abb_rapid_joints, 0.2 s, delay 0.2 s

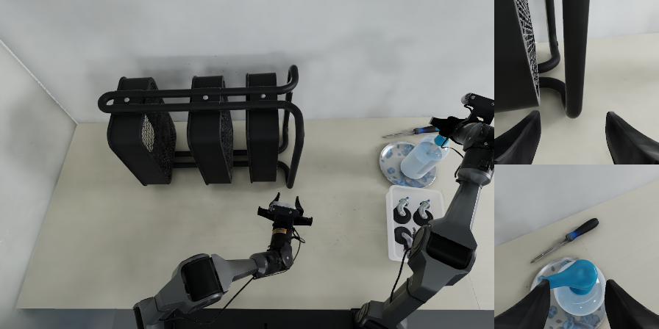R joints -29 114 -120 5 58 -2, 486 -546 302, 60 -30 -74, -45 -89 0, 46. L joints -69 122 -70 -78 -53 46, 350 -85 115, 91 -19 -36, -21 -98 -2, 55. Camera 12 4 1034, 45 4 -89, 1 -100 -4
T_ROB_R: MoveAbsJ [-28.9,114.2,-120.2,4.6,57.9,-1.8], vmax, fine, tool0;
T_ROB_R: g_MoveTo 45.6;
T_ROB_L: MoveAbsJ [-69.1,122.1,-70.0,-78.1,-52.7,45.7], vmax, fine, tool0;
T_ROB_L: g_MoveTo 54.6;

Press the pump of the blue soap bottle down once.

T_ROB_R: MoveAbsJ [-29.3,107.1,-110.2,4.5,54.6,-2.0], vmax, fine, tool0;
T_ROB_R: g_MoveTo 60.2;
T_ROB_L: g_MoveTo 55.1;
